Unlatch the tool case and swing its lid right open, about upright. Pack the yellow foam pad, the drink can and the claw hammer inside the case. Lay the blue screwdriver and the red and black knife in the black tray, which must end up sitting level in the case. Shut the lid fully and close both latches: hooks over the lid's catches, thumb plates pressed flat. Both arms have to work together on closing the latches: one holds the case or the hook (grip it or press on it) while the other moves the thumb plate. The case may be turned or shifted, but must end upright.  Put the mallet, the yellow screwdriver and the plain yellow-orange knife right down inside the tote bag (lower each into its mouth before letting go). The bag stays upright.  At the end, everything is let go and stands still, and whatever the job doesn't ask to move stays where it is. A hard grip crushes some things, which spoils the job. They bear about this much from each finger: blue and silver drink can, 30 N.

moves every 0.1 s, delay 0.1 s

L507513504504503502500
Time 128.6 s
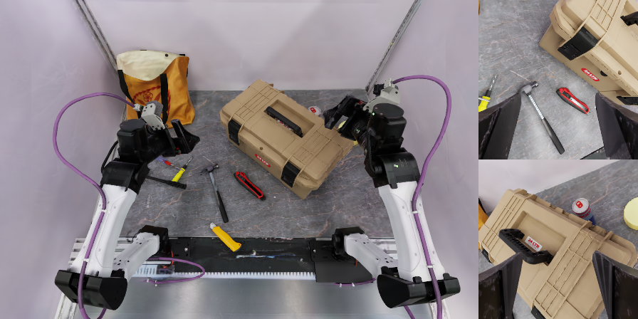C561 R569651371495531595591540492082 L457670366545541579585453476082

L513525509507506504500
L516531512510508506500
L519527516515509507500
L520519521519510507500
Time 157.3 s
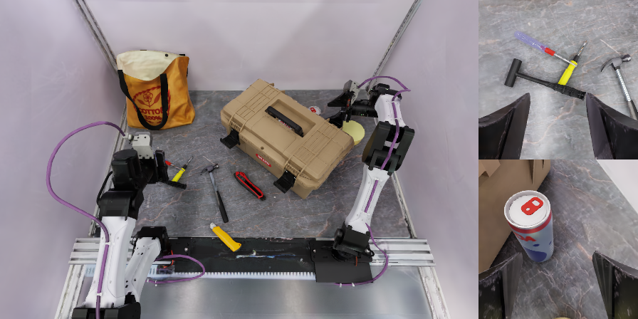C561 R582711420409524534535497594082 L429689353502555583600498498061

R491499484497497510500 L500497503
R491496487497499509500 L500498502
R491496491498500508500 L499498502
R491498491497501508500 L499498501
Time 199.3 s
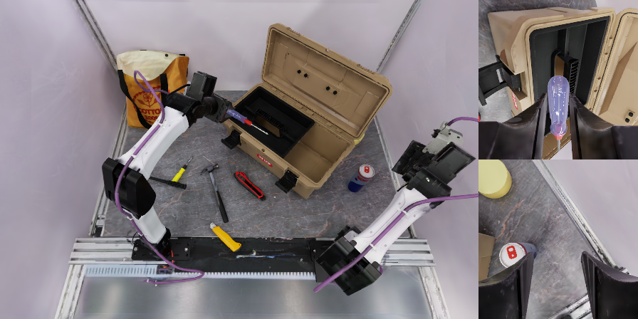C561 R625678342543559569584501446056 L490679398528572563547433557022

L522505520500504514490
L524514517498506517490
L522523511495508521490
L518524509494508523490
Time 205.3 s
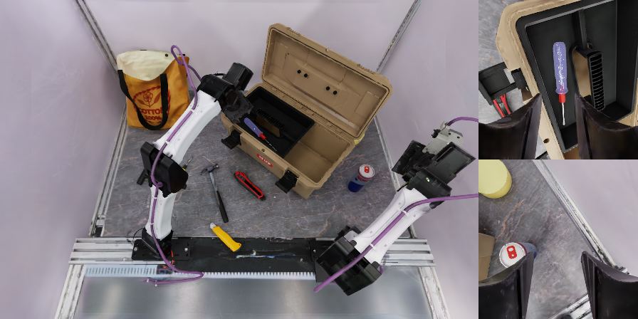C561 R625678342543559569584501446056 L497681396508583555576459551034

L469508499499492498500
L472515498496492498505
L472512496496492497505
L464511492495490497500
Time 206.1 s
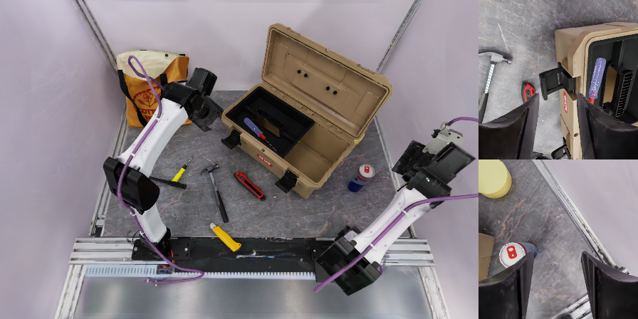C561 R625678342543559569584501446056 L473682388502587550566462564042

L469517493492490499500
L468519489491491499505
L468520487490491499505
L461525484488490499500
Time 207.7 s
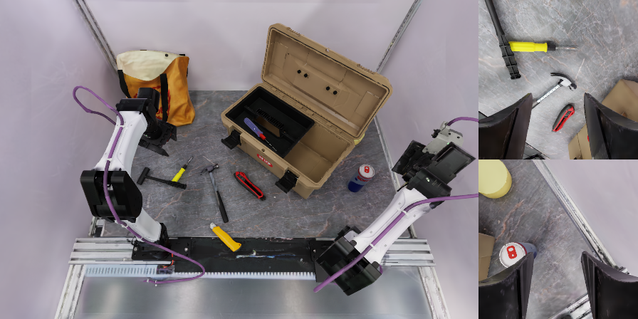C561 R625678342543559569584501446056 L433699375491597521539484591056

L470528487490497500500
L471527490492497500500
L471529491493498500500
L465535488491497499500
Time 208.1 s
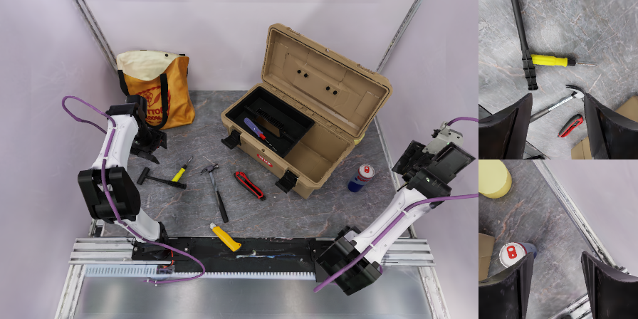C561 R625678342543559569584501446056 L423705371490599513534491594056

L471531490492498499500
L472532492493499499500
L475534492493501499500
L475537491493500499500
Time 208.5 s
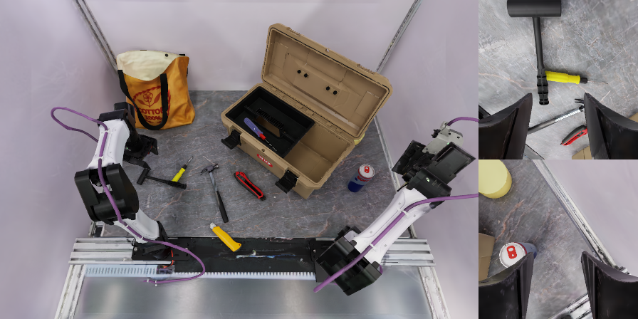C561 R625678342543559569584501446056 L413711367489599509531494595056

L476535492493500499500
L485528495494501499500
L489526497495501499500
L493526497495501498500
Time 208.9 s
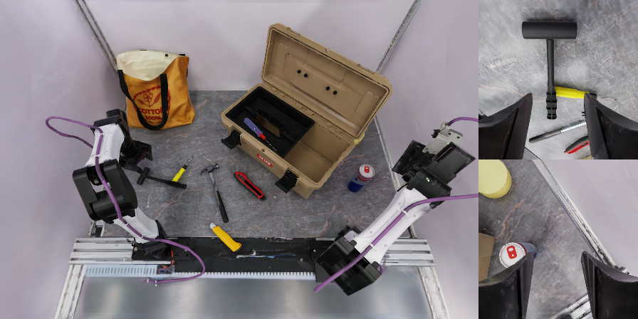C561 R625678342543559569584501446056 L408716366489599508530496595056

L493528496495500498500
L494527496495500498500
L495526496495500498500
L495525496495500498500
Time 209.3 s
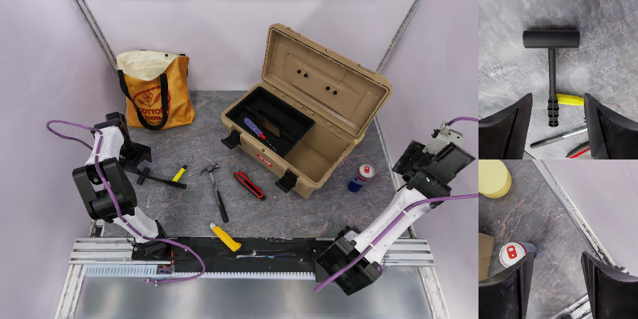C561 R625678342543559569584501446056 L406720365488599508530496595056

L495525496495500498500
L495524495495500498500
L496521496495500498500
L498518496495500498500
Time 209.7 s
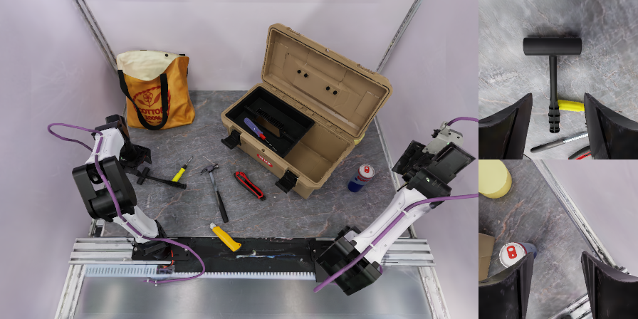C561 R625678342543559569584501446056 L405722365488599508530496595056

L498517496495500498500
L499516495494500498500
L499517494494500498500
L500515494494500498500
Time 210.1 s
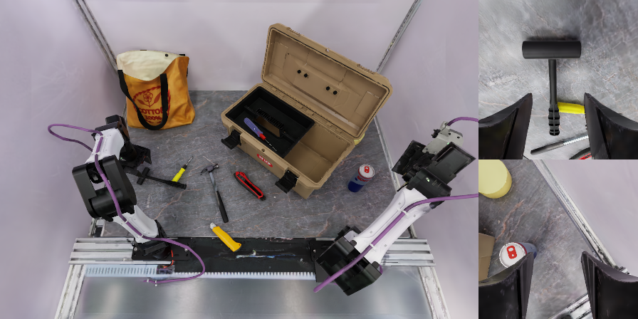C561 R625678342543559569584501446056 L405725365489599506531498595056

L500509496497500499500
L500502499
hold
hold
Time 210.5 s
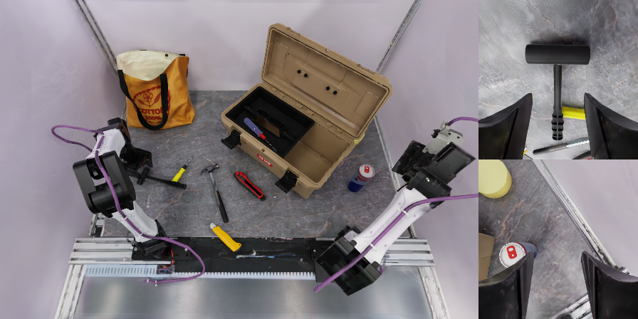C561 R625678342543559569584501446056 L405727364490599503531500595056

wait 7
L499507500
L498515499
L498515500
L497516502
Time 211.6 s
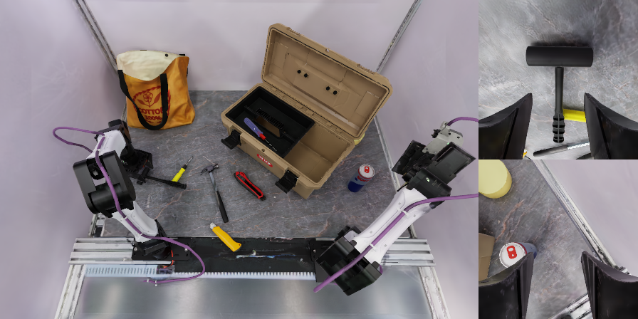C561 R625678342543559569584501446056 L405729363490599503531500595056

L498516504
L499518503
L499518502
L499513502
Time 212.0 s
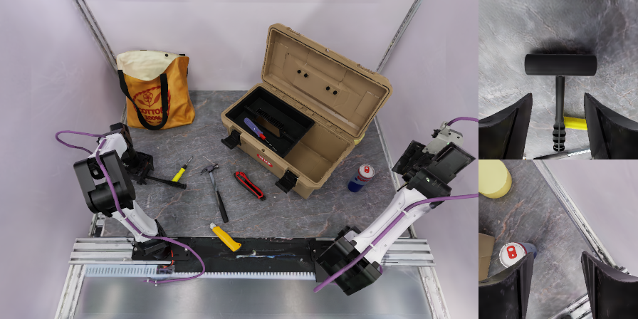C561 R625678342543559569584501446056 L405733363490599504530500595056

L499512503
L499512502
L500514501
L500515501
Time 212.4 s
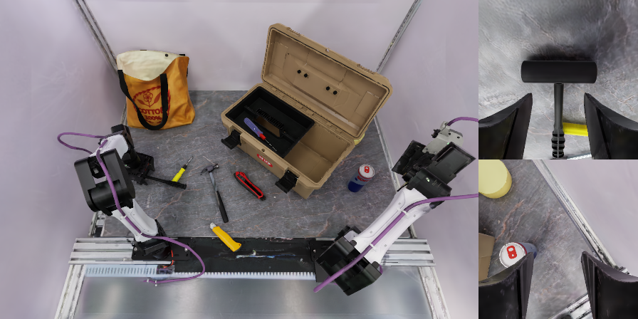C561 R625678342543559569584501446056 L404736364489599505530499595056

L500512501
L500509501
L500506501
L500506500
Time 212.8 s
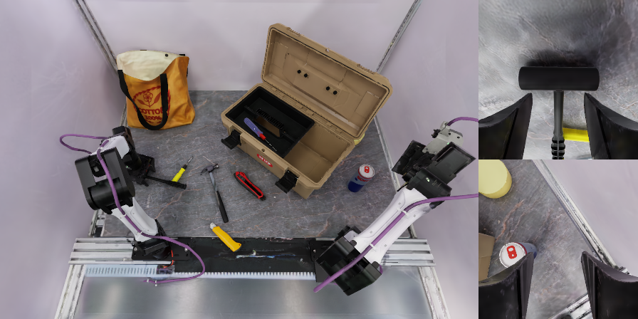C561 R625678342543559569584501446056 L404737364489599505530499595056

L500505500
L500505500
L500505499
L500503500
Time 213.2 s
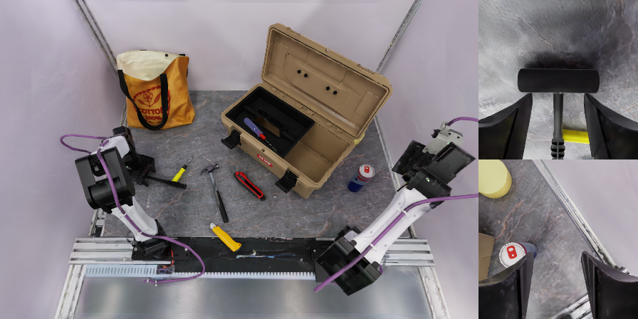C561 R625678342543559569584501446056 L404738364490599504531500595056

hold
hold
hold
L500500500500501500460
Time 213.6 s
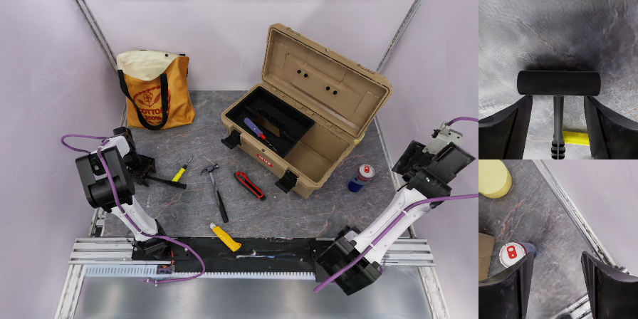C561 R625678342543559569584501446056 L404739364490599503531500595056

L500500500500501500460
L500500500500501500460
L500500500500500500482
L500500500500500500488
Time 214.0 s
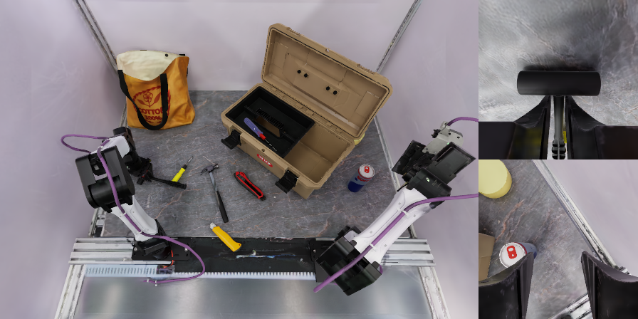C561 R625678342543559569584501446056 L404739364490599504531500595011

L500500500500500500490
L500500500500500500490
L500500500500500500490
L500483501502500501490
L501467501503501502490
L502445508510502506490
L504424517518503511490
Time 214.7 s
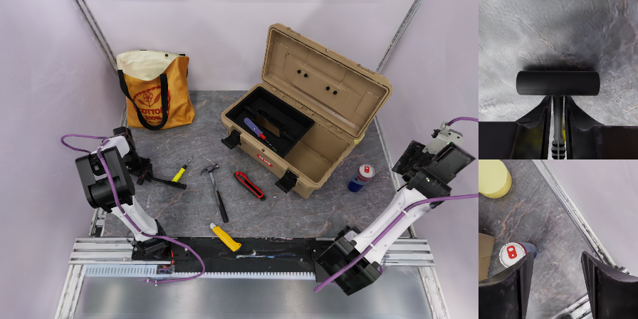C561 R625678342543559569584501446056 L405736363490599503531500595011

L506413529524505514490
L508413534525505516490
L509420537524504516490
L508426536523502516490
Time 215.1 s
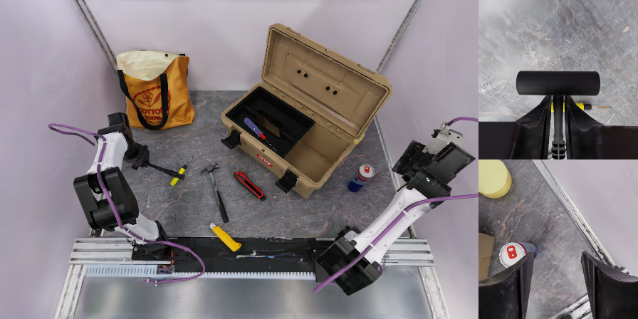C561 R625678342543559569584501446056 L407713373479594528540482590011

L508426537524502517490
L506422540526502517490
L505419543528502518490
L501435534523500514490
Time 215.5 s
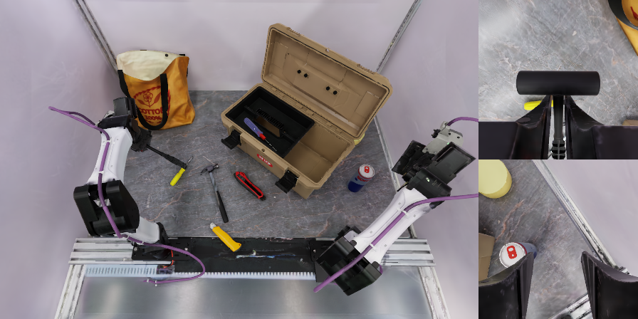C561 R625678342543559569584501446056 L411697382469584545549473583011

L500434535524500514490
L501430538525502515490
L503418546529504518490
L503429539525503514490
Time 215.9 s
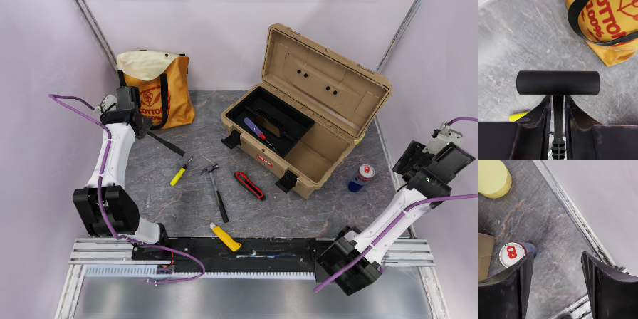C561 R625678342543559569584501446056 L412687390463574556554468578011

L502429541525503515490
L501430542525504516490
L503424550526506519490
L503435541523505515490
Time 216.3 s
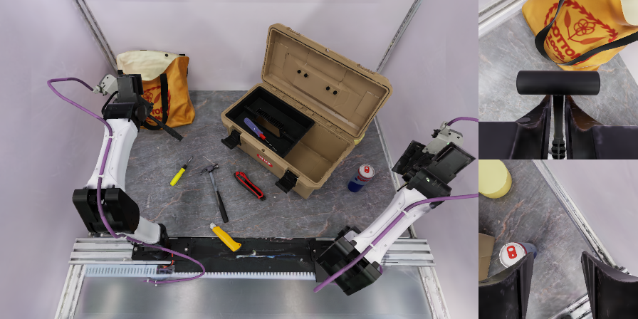C561 R625678342543559569584501446056 L414673400459558570563463568011

L503430542524505516490
L502427544525505517490
L502434537522504514490
L504428543524505515490
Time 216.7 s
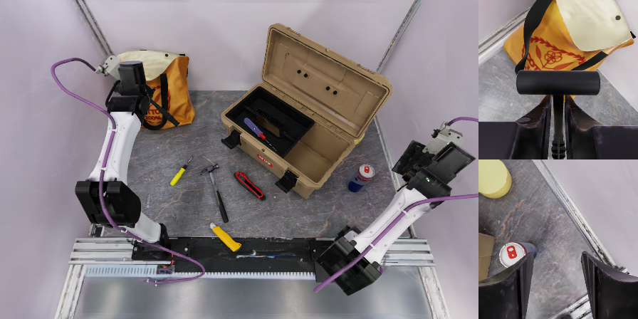C561 R625678342543559569584501446056 L415662412458542580573464558011

L503425545524506517490
L503432537522505514490
L504429542523507515490
L503429546522509517490
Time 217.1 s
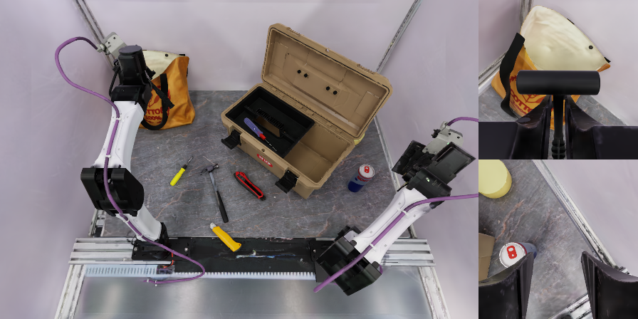C561 R625678342543559569584501446056 L414651425458525587581469549011

L503434538521508514490
L502432545522510516490
L497442539519509516490
L493440540519509516490
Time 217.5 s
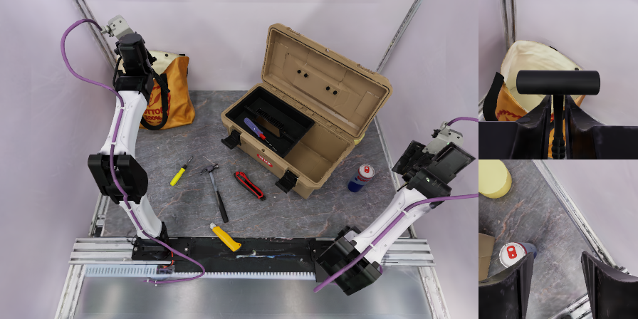C561 R625678342543559569584501446056 L415643438462513592588475540011

L492448533518508514490
L495454525515507512490
L500456514514506508490
L500457510514505507490
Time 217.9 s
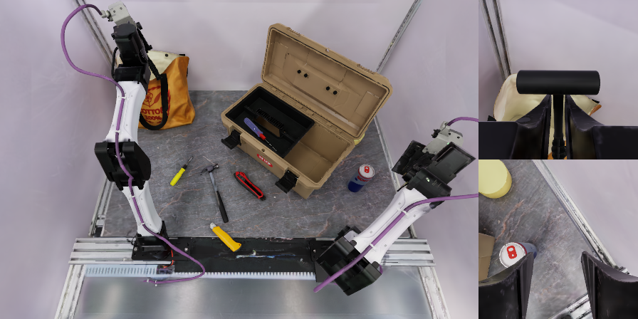C561 R625678342543559569584501446056 L412639451468502595593484532011

L499459506514505506490
L497460507514504506490
L496463507513504505490
L497464506513503505490
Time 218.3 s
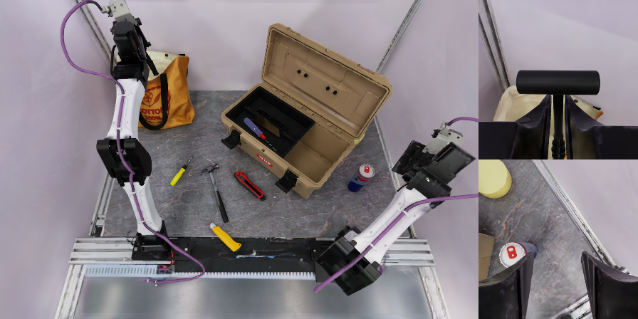C561 R625678342543559569584501446056 L411638453470499595595487529011

L499464505513504504490
L499463505513504504490
L499462504513504504490
L499461501513503504490
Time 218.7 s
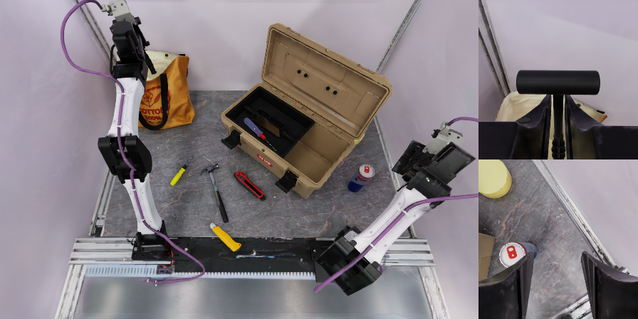C561 R625678342543559569584501446056 L409638457473498596596490527011

L501463498512502503490
L503462497512502502490
L503462496512502501490
L503462496512502501490
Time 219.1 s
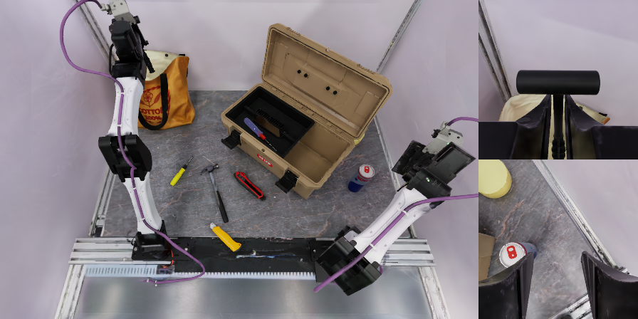C561 R625678342543559569584501446056 L408638458473497596596491527011

L503464496512502501490
L503467496511501501490
L502475496509501501490
L501485497505500500490
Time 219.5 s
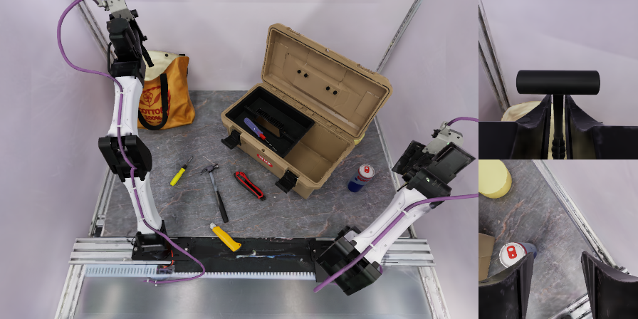C561 R625678342543559569584501446056 L409631458474488596596490524011

L501493498
L500497498
L501498498
L501499498
